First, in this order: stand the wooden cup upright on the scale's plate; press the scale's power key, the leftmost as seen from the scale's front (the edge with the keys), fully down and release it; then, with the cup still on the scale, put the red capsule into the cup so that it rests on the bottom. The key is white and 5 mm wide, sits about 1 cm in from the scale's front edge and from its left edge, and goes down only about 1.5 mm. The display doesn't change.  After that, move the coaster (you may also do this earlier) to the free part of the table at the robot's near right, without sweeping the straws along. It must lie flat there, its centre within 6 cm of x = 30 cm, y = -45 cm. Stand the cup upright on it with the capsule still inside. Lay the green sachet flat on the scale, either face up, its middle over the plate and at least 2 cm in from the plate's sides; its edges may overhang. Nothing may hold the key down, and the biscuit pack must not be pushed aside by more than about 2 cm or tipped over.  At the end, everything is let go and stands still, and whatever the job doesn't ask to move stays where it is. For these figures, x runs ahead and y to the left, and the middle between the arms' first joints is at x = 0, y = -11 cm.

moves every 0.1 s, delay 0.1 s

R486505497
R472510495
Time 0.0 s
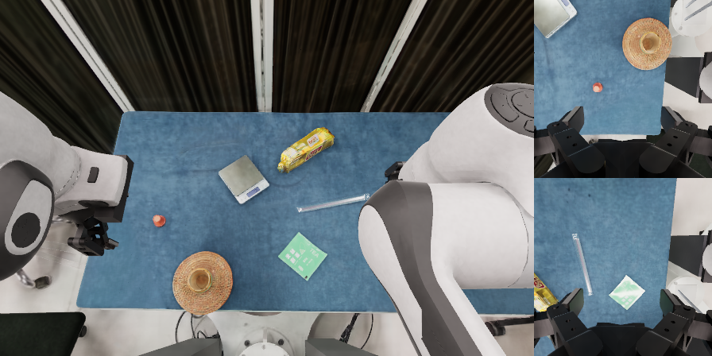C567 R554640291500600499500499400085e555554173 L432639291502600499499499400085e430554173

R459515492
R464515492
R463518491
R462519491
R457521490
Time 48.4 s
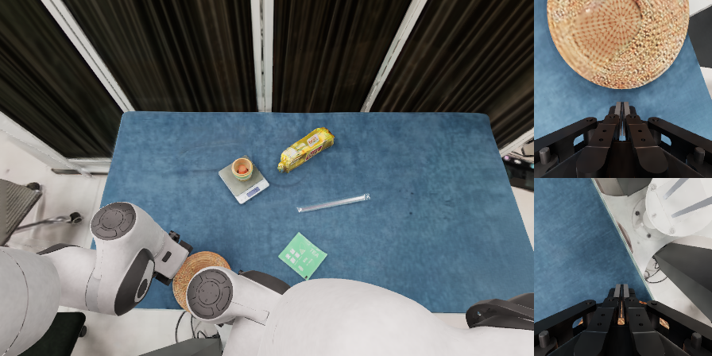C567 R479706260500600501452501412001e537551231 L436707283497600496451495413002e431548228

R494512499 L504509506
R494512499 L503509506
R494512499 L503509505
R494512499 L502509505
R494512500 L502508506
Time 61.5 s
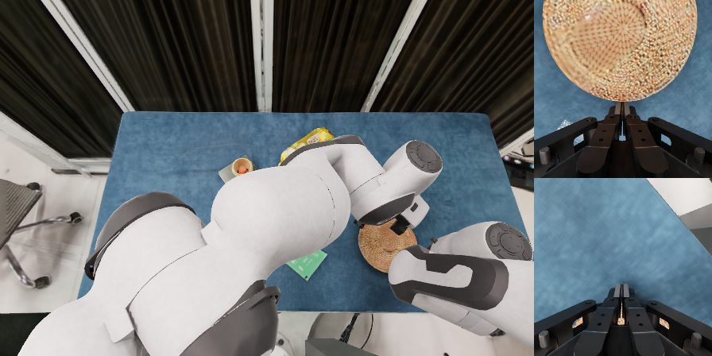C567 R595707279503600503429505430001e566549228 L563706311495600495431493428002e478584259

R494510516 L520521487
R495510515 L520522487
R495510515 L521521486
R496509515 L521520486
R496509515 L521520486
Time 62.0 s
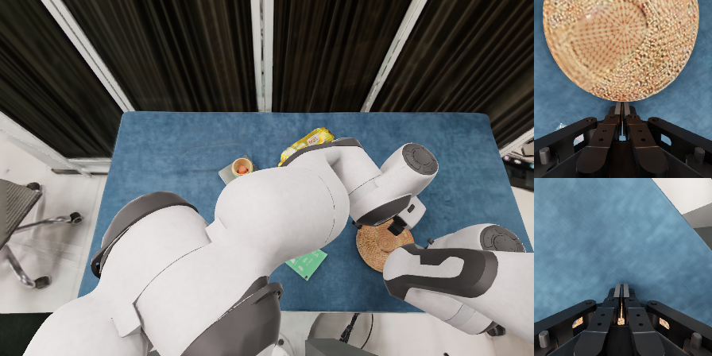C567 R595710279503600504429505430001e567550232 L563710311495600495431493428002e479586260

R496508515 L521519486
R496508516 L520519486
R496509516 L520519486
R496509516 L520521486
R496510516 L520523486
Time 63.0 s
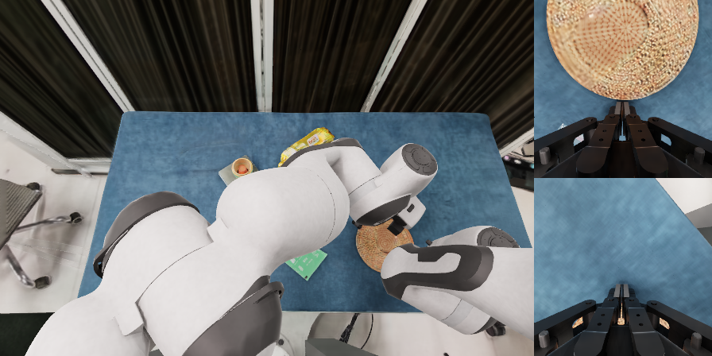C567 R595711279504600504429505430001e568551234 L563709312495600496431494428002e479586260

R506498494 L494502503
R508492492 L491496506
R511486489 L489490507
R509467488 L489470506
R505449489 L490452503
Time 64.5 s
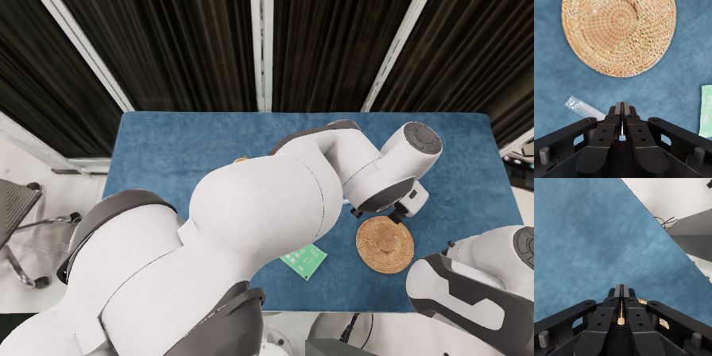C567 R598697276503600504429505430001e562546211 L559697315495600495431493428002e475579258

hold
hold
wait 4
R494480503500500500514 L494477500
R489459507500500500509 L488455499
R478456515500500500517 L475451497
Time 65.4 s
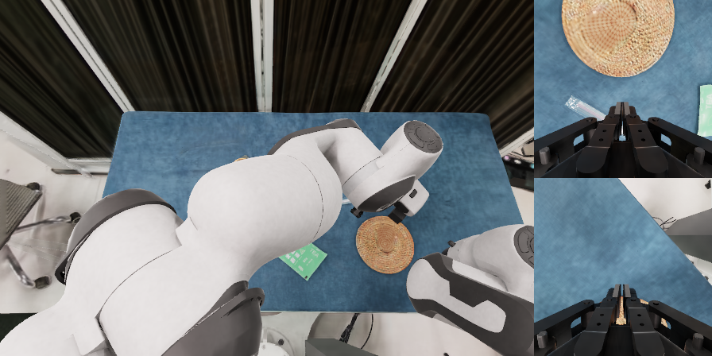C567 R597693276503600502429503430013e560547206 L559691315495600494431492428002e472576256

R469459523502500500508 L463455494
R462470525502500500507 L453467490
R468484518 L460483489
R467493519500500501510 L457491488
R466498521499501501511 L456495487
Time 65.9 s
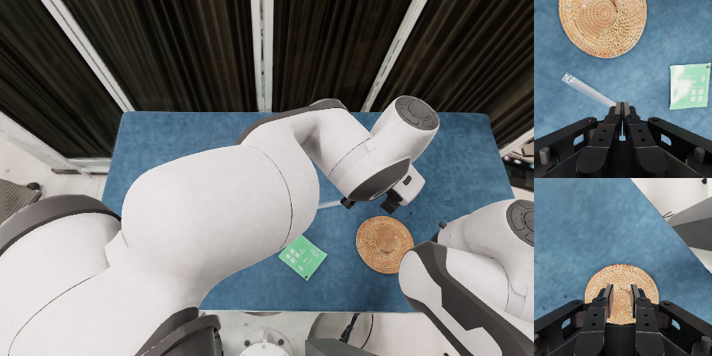C567 R587683283504600504429505429024e556547195 L547680314494600494431492428002e465567251

R461500524499501501507 L452495487
R469501521 L462495490
R468503523499500501510 L461493491503500498499
R467504525498501501511 L460492491503500498499
R462505528498501502507 L455492490503500498499
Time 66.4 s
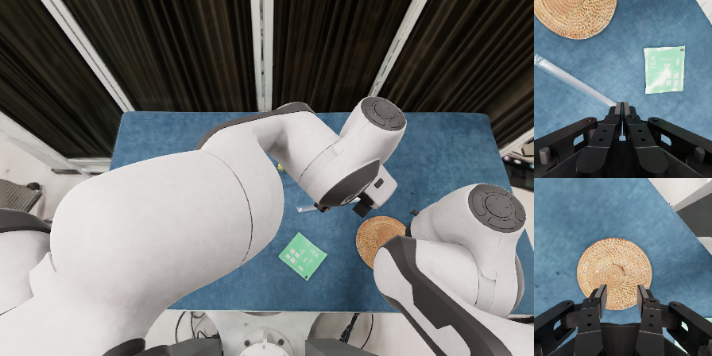C567 R575682289504600505429506429042e556547196 L532678311493600493431490429002e457560245

R468506524 L464493492503500498499
R467506525498500502511 L462493493503500498499
R465507526498501501511 L460492493503500498499
R460507529498501501507 L456491493503500497499
R467507524 L464493495503500497499
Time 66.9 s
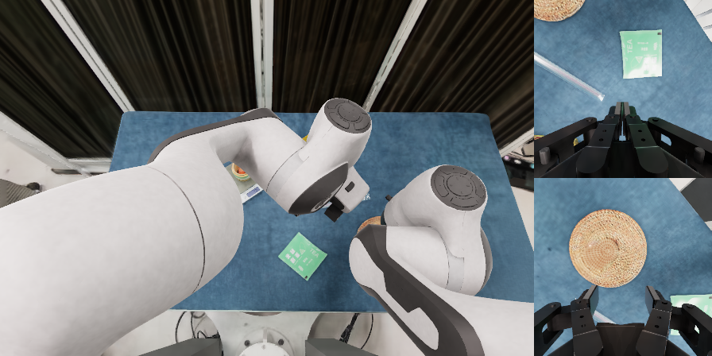C567 R563682296504600505429506430053e556546202 L518675308493599492431489429002e450554238

R465507525497500502510 L462492495504500498516
R463508526497501502511 L459491494504500498516
R458507529497501502508 L455491494503500498515
R465508524498501502500 L464492495503500498511
R463509525498500502510 L462491496504500497517
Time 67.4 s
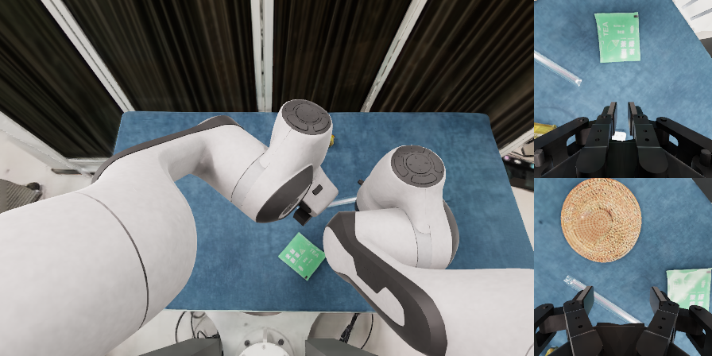C567 R550681304504600504429506429065e554546210 L502672306493599492431489429017e444550228

R461509525498501502510 L461491495504500497514
R457509528497501502507 L456490495504500498514
R463509524497501502500 L465492496504500498506
R461509525497500503509 L463491496504500498514
R460510526497500503509 L462490495504500498514
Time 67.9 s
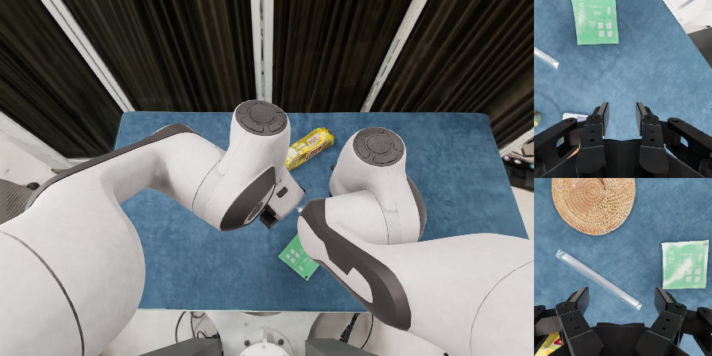C567 R539681311504600504430505429079e552547218 L488669304493599493431490429037e439547220

R455510528497501503506 L457490495503500498512
R462510523497501502500 L465491496503500498500
R460511524497501502500 L463490495503500498514
R459511525497500502500 L461490494503500498514
R455511528498500502500 L456489493503500498512
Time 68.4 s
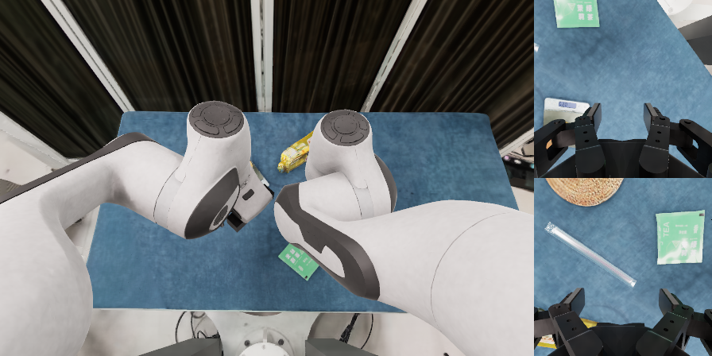C567 R527681318503600503429504430082e550548226 L474667302494600493431491429058e434546211

R462511524 L465490494
R461511525 L463489493502500499514
R460512525497500501500 L461489492502500499514
R456511528497500501500 L456488492502500499514
R462511524 L463490494502500500506
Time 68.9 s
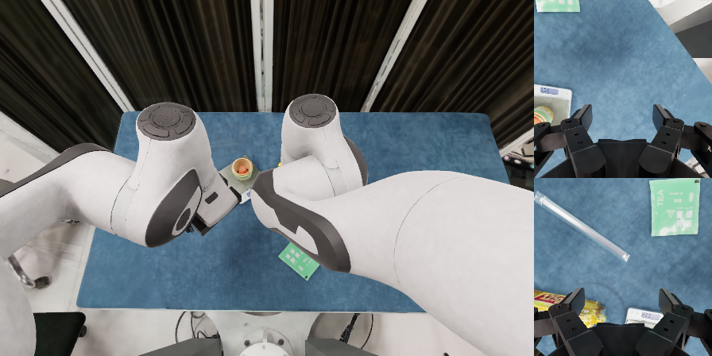C567 R516681325502600503429504430082e548550233 L461664300495600493431492428074e431546204

R460512525 L461489494503501500511
R459513526 L458489494503501501511
R455513528 L452488494503501501509
R462513523 L461490495
R460513524497500502500 L459490495
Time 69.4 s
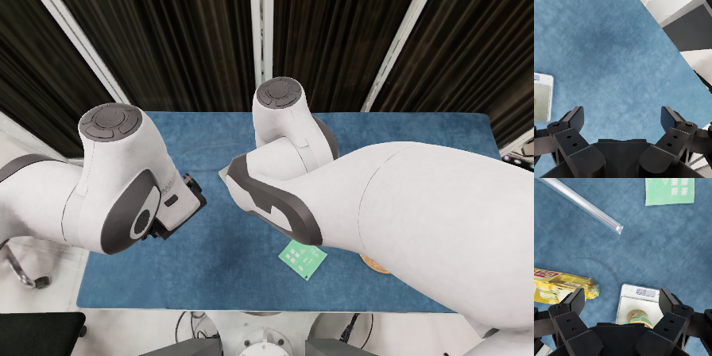C567 R503680332502600503429503430082e545554241 L447662298496600493431492428085e428547196

R458513525497500502500 L458490494502501501500
R457513526 L456490494502502501500
R460513524 L462490496502501501500
R464517521 L474493497503501501500
R469519518 L486495499503501502500
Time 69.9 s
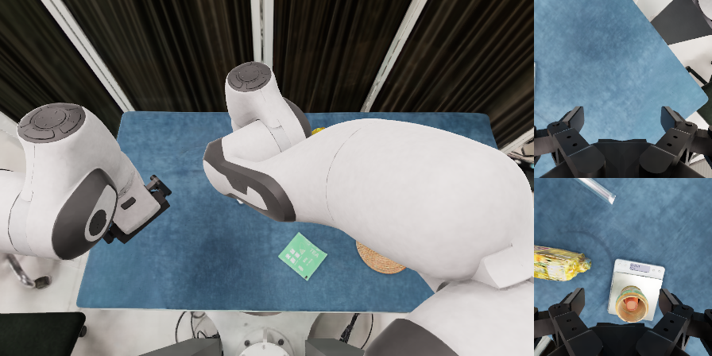C567 R492681340501600502429502430082e541558249 L434659296497600494431493428085e427548190

R472521516 L493497499502501502500
R475520514 L495498500502501502500
R477519512 L496498501
R479517510 L496498501502501502500
R481516509 L497498501
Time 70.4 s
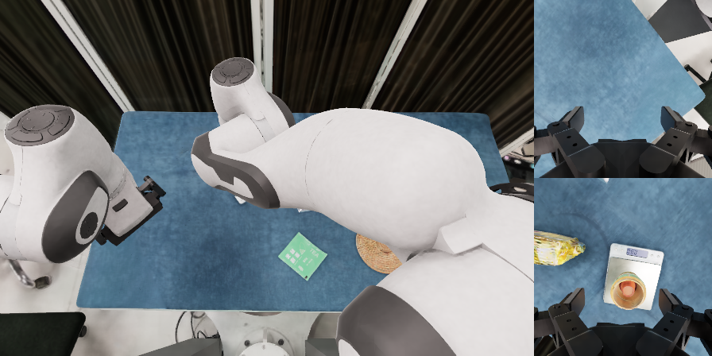C567 R487683343501600502429502430082e538561253 L433658295495600494431493428085e426549189

R482516508 L498499501
R482516508
R483515507
R485514505 L502501502
R488513504 L502501502
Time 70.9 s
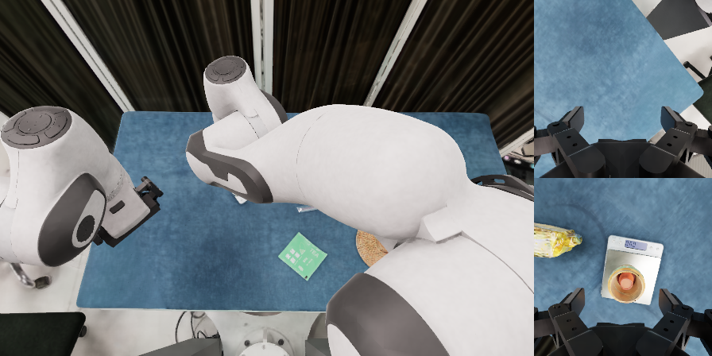C567 R484684345501600502429502430082e537563255 L432658295495600495430493429085e426549188

R490513503 L501501502
R490512503 L501501502
R491512502
R491511502
R493508501
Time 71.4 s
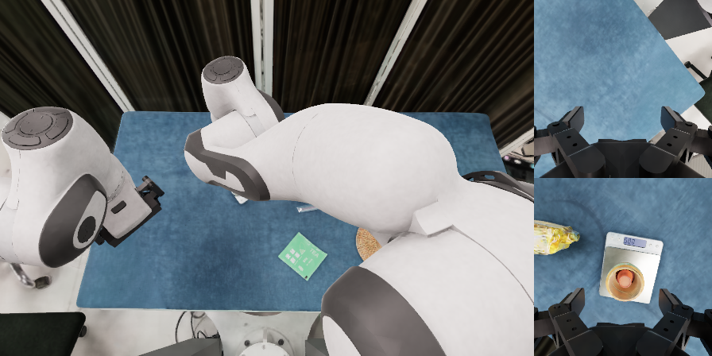C567 R482687345501600500429501430082e536565257 L432658296495600496431493428085e426549188

R496504501
hold
R500498501
R501497500
R502498499
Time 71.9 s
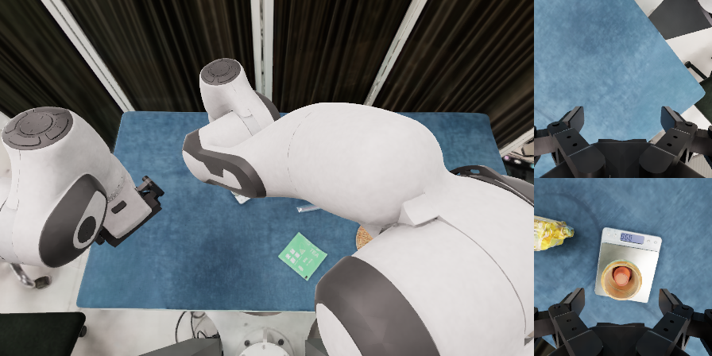C567 R481688346500600500429500430082e536566259 L432658296495600496431493428085e426549188

R502499498
R502499498
R502499498
R502499498
R501499498
R501499497
R501499497
R501499497
R501499498
R502499498
R501499498
R501499499
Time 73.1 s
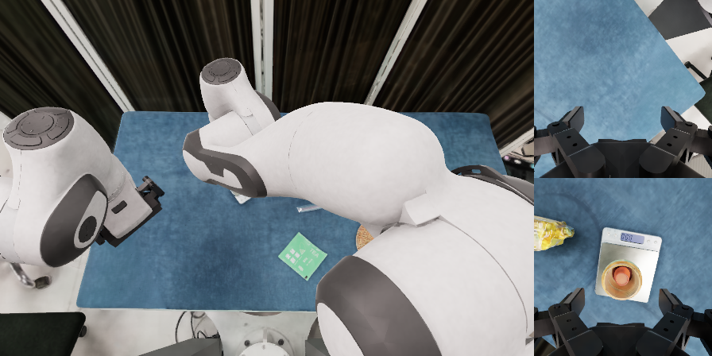C567 R481688346500600500429500430082e536566259 L432658296495600496431493428085e426549188

hold
hold
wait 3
R499513501
R499525501
R498534503
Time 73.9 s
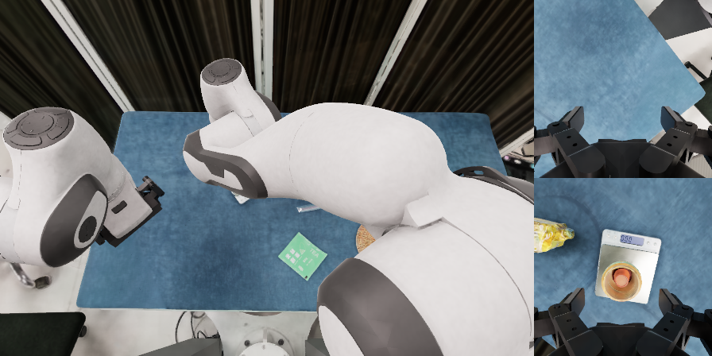C567 R482689344501600499429500430082e536567259 L432658296495600496431493428085e426549188

R497540506
R497537508
R497533510
R497525510
R497519511
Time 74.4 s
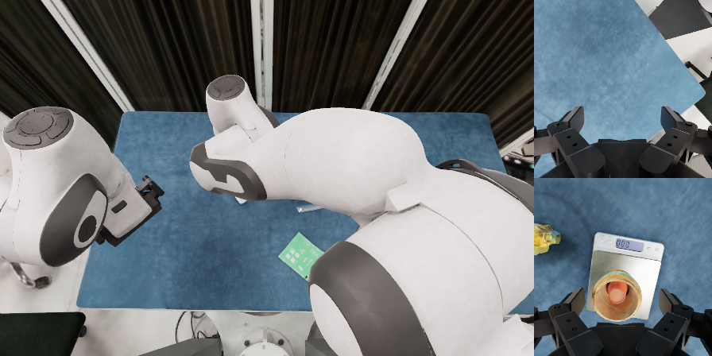C567 R482699344500600498429498430082e535569262 L433658296495600496431493428085e426549188

R497513511
R497510511
R497508511502500500460
R497508511502500500460
R497508511502500500460
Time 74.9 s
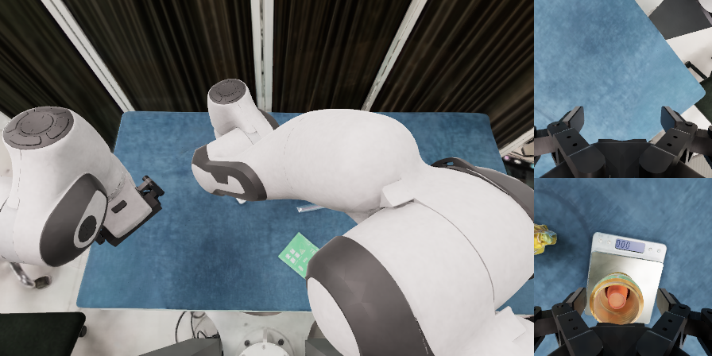C567 R482700344500600498429499430064e535571263 L433658296495600496431493428085e426549188

R497508510502500500460
R497506508501500499460
R497505505501500499460
R498505502500500499460
R498505500500500500460
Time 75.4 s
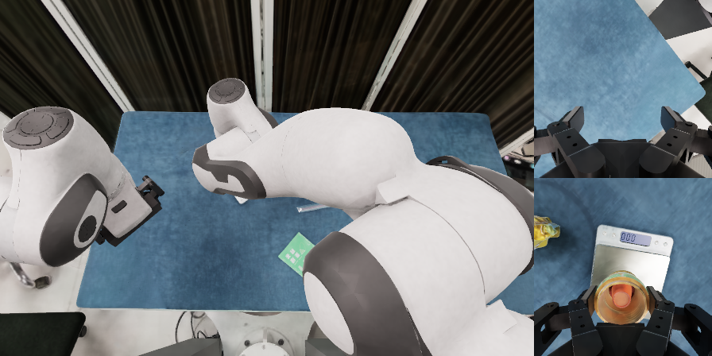C567 R481701347500600500429500430054e534572264 L433658296495600496431493428085e426549188

R499505499
R499505499
R499504499
R499504499
R499497499
R499489499
R499472499
R500455498
R501457496
R501464492
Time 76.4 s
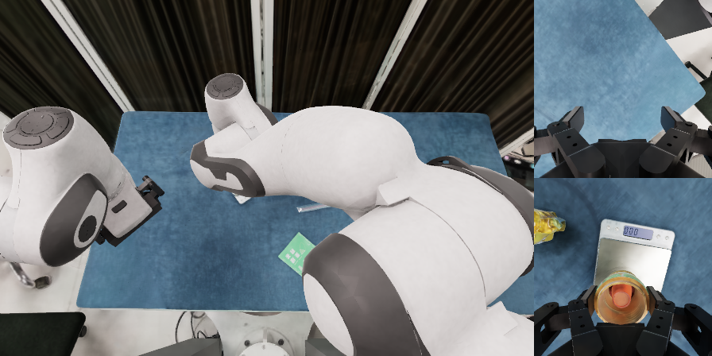C567 R480696349500600502429501430054e534571263 L432658296495600496431493428085e426549188

R501476489
R501486487497500500490
R502490487497500500490
R502491487497500500490
R501491489
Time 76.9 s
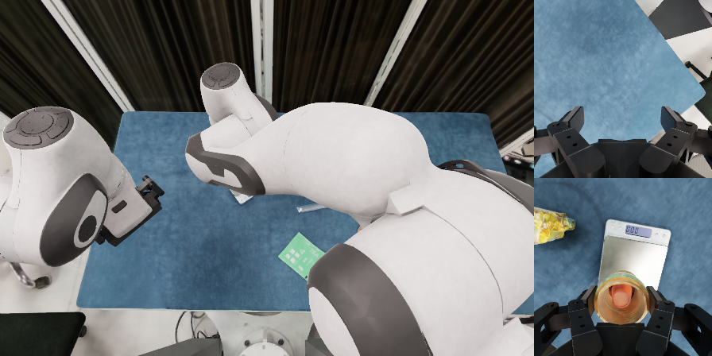C567 R480692348501600501429502430054e535568261 L432658296495600496431493428085e426549188

R502491492
R503494494
R503497496
R503500498
R502502500
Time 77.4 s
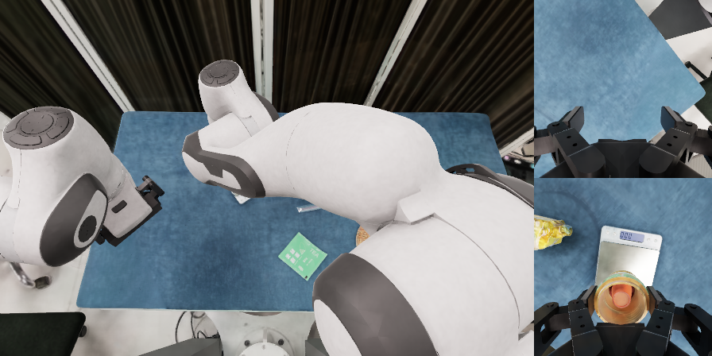C567 R481689346501600500428501430054e535567259 L432658296495600496431493428085e426549188

R500502501
R499502502
R498501502
R498501502
R498501503
